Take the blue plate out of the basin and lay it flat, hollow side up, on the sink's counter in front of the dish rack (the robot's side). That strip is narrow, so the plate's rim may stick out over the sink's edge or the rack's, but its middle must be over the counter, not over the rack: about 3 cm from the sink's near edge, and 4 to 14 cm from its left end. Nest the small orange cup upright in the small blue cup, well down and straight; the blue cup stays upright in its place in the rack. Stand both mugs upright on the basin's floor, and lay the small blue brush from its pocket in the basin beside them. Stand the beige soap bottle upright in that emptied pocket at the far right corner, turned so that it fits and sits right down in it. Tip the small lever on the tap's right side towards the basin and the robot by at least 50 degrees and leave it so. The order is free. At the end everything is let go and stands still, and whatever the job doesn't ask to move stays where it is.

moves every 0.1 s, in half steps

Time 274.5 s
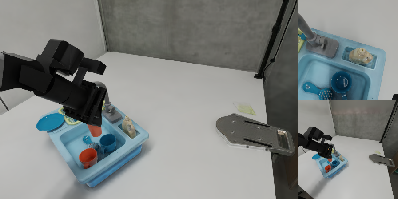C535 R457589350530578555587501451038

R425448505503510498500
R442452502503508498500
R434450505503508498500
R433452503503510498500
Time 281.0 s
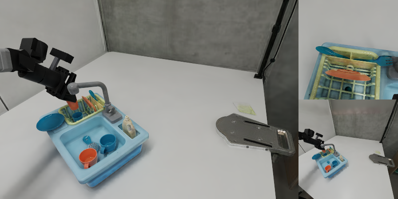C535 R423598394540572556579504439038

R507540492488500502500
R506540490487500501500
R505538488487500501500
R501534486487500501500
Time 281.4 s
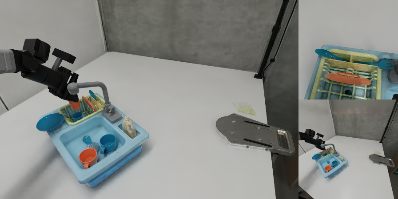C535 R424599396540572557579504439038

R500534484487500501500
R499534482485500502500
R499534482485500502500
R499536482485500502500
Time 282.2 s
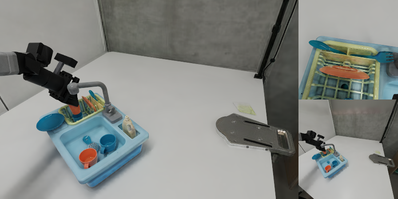C535 R424603393540576552579500439038

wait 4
R499504503
R498510501500500500500
R500510500
R500516500
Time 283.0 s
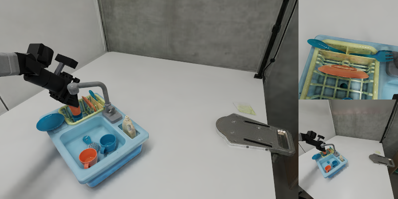C535 R424604393540576551579500439038

R499518498498500501500
R499522498
R499526498496500500500
R500526500498500501500
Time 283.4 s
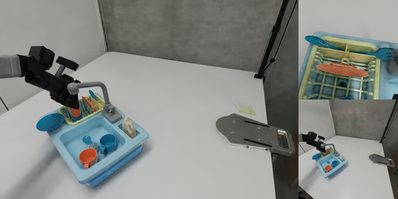C535 R424607393539577550579499439038

R499524503502500499500
R501514506
R500510509506500499500
R499516507506498499500
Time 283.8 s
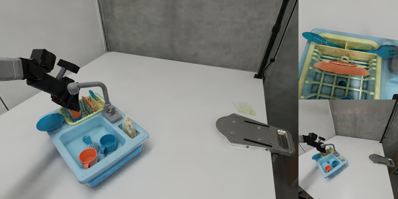C535 R424609393539577550579499439038

R499518507
R500522504
R499520507
R499520507
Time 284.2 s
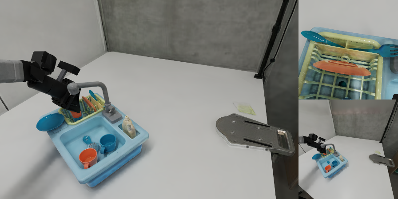C535 R424610393539577550580499439038

R500524504
R500528504
R500526504
R500520504
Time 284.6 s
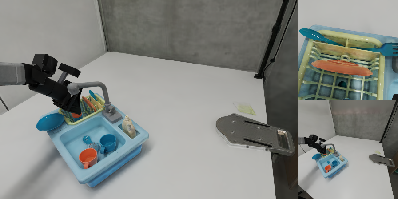C535 R424613393539577550580499440038

R499514503
R500510504
R500510504
R500508504
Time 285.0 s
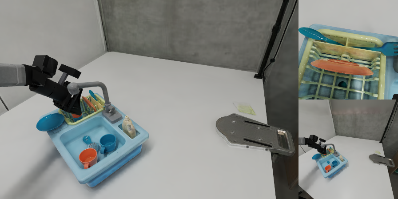C535 R424614393539577551580499440038

R499506503
R499504503
hold
hold
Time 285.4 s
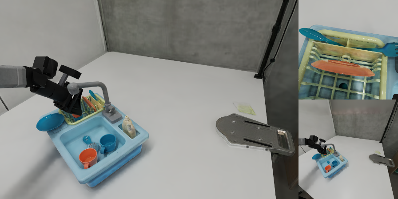C535 R424614394539576552580500440038

hold
hold
R498502497498502501518
R498502497498502501518
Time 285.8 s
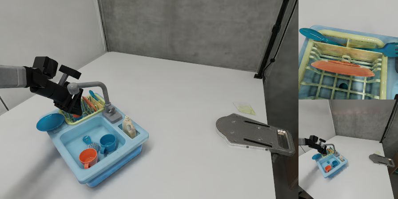C535 R424614394539576552580500440049

R498500497498502501514
hold
hold
hold
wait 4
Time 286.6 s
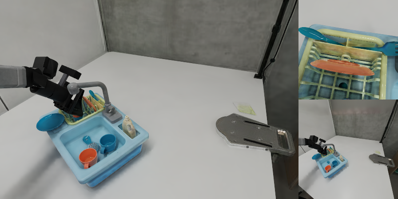C535 R424615393539576551580500440056

hold
hold
R499498503
R500496504
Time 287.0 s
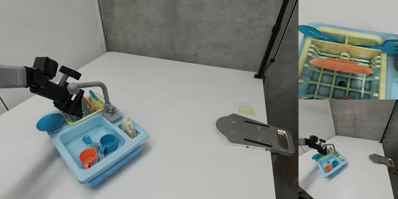C535 R424615393539577551579499439056

R500496504
R500496504
R500496504
R500496504
R500496504
R500496504
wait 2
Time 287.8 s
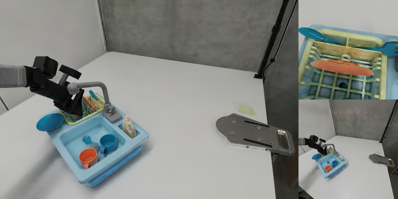C535 R424614393539576551579500439056

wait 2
R499490498
R498480497
R495468496
R494458497
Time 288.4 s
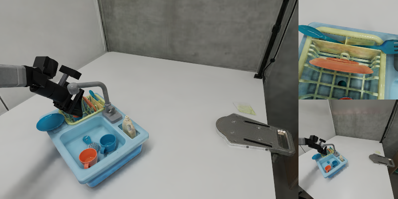C535 R424615392539578550579499439056

R491440491
R486422487
R469404481507498501500
R452386476509498500500
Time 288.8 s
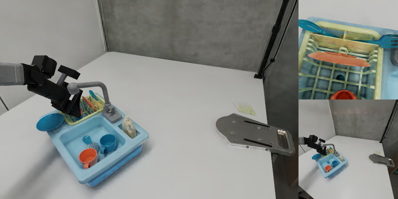C535 R422612390538579547580498440056

R432386469511500499500
R423398465511500499500
R435424461508502498500
R471436443505506497500
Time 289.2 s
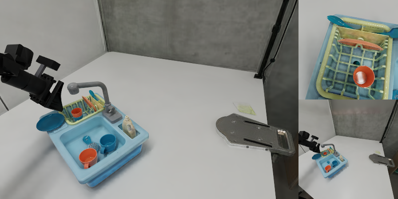C535 R409602386535579551582501443056

R504438429504508495500
R526432424506510494500
R533420440512510493500
R534418458517508493500
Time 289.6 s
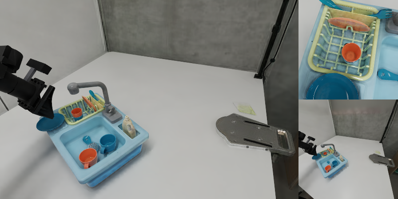C535 R408599373535581546582498442056

R530430479517506493500
R525440484517506493500
R524448485515504494500
R522450478512504493500
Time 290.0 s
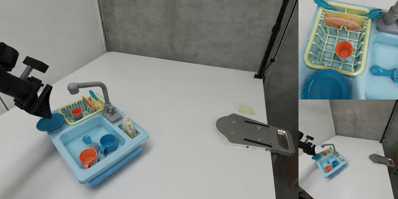C535 R409597369535581547581498441056

R524444485515504494500
R523442487517504493500
R521444488517504493500
R521448488515504494500
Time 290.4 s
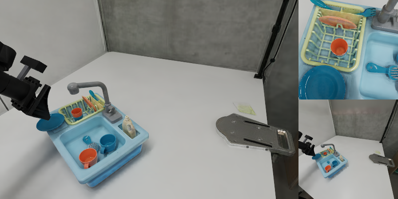C535 R410595366536581547581499441056

R522448490515504494500
R521452493515504494500
R519454497515502494500
R517456502515502494500
